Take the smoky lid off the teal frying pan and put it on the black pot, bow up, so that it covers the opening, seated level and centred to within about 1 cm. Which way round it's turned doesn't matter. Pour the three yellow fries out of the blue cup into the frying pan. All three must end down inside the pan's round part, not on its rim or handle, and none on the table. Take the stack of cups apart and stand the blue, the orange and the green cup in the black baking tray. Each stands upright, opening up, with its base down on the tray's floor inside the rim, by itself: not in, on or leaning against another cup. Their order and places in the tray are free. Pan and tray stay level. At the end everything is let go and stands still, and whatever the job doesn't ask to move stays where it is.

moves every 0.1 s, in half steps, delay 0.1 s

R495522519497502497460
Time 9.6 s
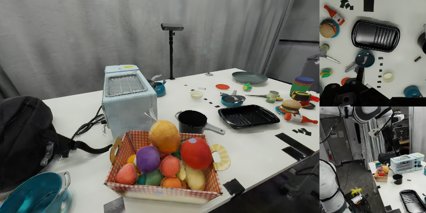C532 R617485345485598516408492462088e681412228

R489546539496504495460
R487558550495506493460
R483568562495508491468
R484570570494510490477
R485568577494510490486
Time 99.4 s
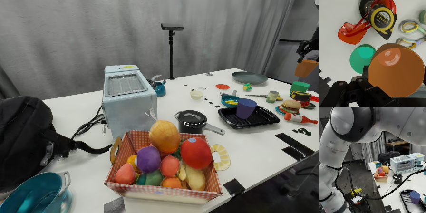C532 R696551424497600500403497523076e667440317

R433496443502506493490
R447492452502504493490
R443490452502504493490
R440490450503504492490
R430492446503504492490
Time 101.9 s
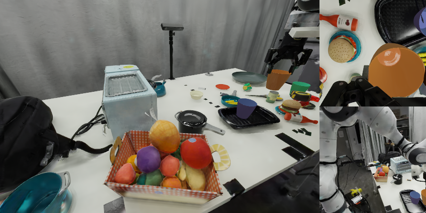C532 R631552389498600497403499524076e649420294

R443492464507504497490
R439492464506504498490
R439492464506504498490
R428494459506504498490
R443494469506502498490
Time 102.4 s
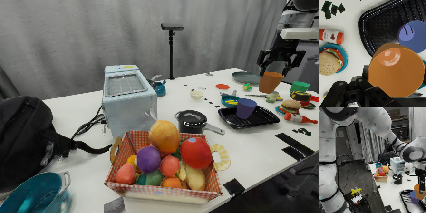C532 R617552382499600498403499525076e647419291

R439494466505502496490
R437492465507504495490
R428492459507504497490
R442492467506504498490
R439498466506504498490
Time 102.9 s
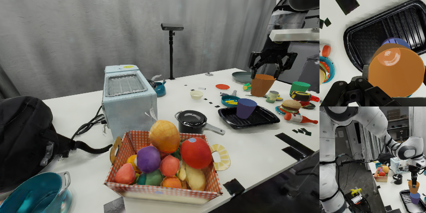C532 R604552375499600498403500524076e644418289

R439502466506504498490
R430506463506504498490
R443506471506504498490
R450528477507504497490
R457552484507504497490
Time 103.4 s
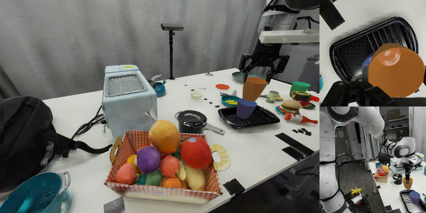C532 R591553368499600497403500524076e640418287

R460570486506504498490
R467564492506504498490
R476564499506504498490
R484558504506504498490
R488552507506504498490
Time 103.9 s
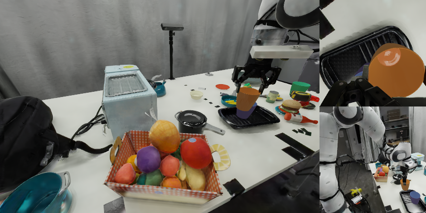C532 R586563364499600498403500524076e636422290

R488546509
R488540509
R487532510
R487528511
R485526512
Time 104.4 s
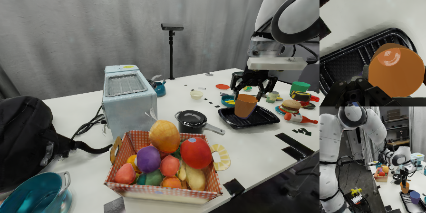C532 R586570364500600498403500524076e633425293

R485526512
R485526510
R485522510
R487516510
R487510510
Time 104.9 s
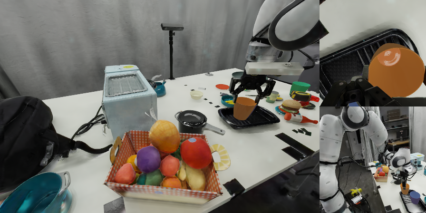C532 R586573364500600499403501524076e632426294

R487506511
R487504511
R487506510
R490506508
R494506507
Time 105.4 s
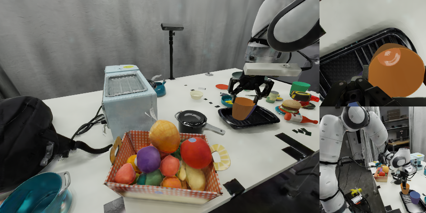C532 R584574364500600500403500526076e631427295

R500504504
R504500505
R505498502
R505498502
hold
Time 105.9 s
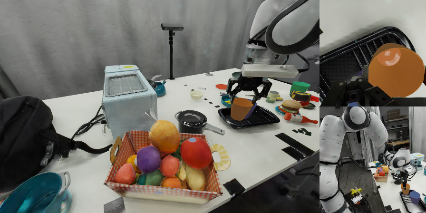C532 R584574365500600501403500526076e630428295

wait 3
R501514497
R501526497
R501534497
R501538497
R500534500
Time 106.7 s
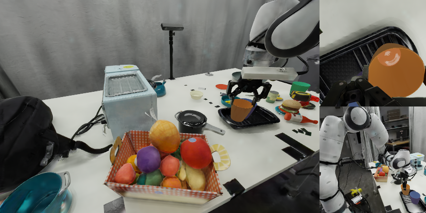C532 R584577365501600501403500526076e630429296

R498524501
R496520501
R496520501
R496518501
R496518501
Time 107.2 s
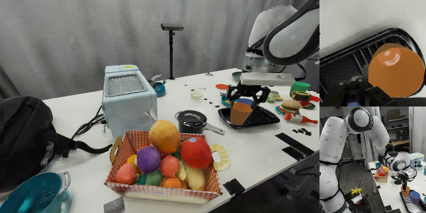C532 R585581365501600501403501526076e628431298

R496518501
R494514502
R494510502
R494508502
R496506501
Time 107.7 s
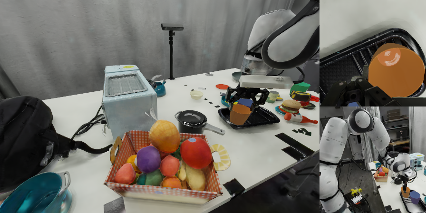C532 R585583365501600501403501526076e627432299

R496504500
R496504500
R496502500
R497502499
hold
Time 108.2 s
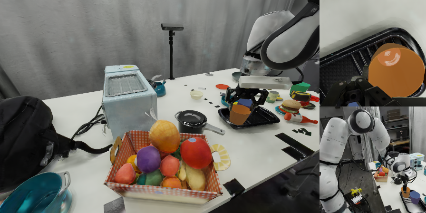C532 R585584365501600501403501526076e627433299

hold
hold
hold
hold
hold
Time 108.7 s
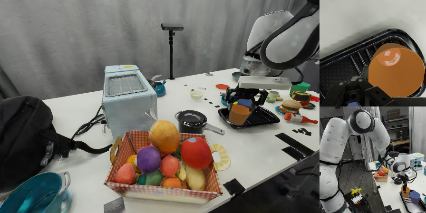C532 R584584365500600501404500526076e627433299

R500498500498500501514
R500498500498500501512
R505462502500500500512
R508426503500500500507
R533418513
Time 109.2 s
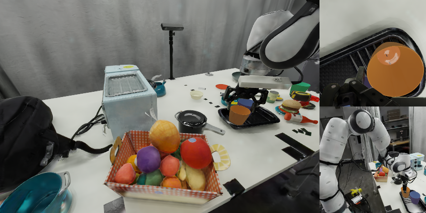C532 R584583366500600501403499526088e628432299

R561418519
R583432521
R599454522
R602472520
R600482519
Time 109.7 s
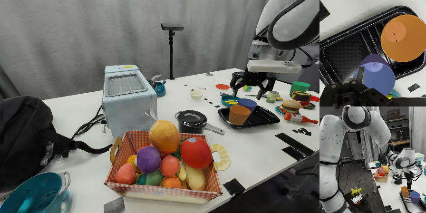C532 R593573373499600502403498526088e634427297

R571486507
R569486507
R571484511
R584482517
R568482510
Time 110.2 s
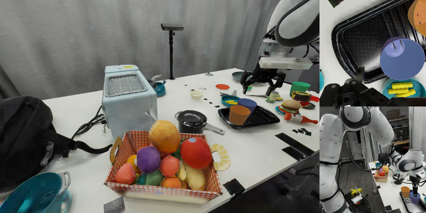C532 R607572380499600502403499526088e639427300

R572482513
R572482515
R580482523
R562482515
R566482520
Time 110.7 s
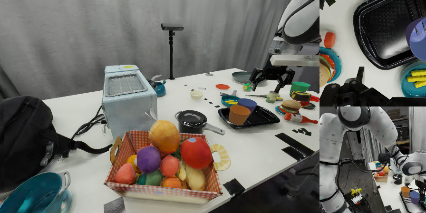C532 R621572385500600502403499526088e643427302

R566484521
R577486528
R562488521
R565490524
R567494528
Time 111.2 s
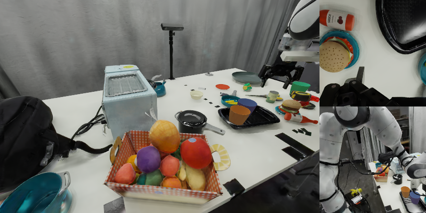C532 R634570391499600502403499526088e648427303

R576496535
R560498526
R563500529
R566500532
R577500537
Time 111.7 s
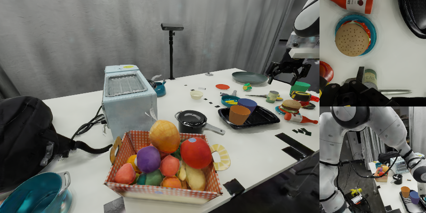C532 R646569397499600502403499526088e652428306

R560500528
R564500531
R566500532
R575500539
R559500531
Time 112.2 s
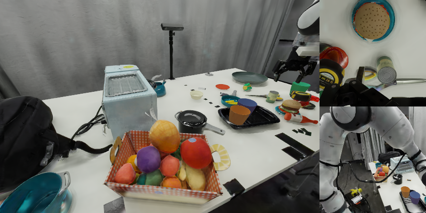C532 R659568403499600502403499526088e656431309

R564500531
R565500535
R575500539
R559500531
R564500533
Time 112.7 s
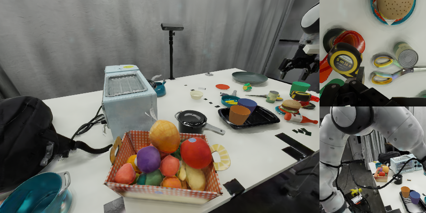C532 R672568410500600502403499526088e660434313

R568500536
R576500541
R560500532
R563502535
R566500538
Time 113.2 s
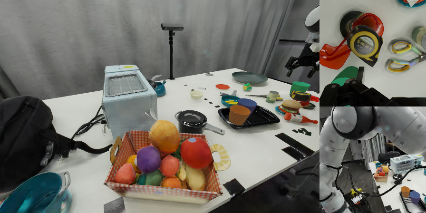C532 R684568416499600502403499526088e665438317

R577500543
R561500534
R565500535
R566502538
R569500540
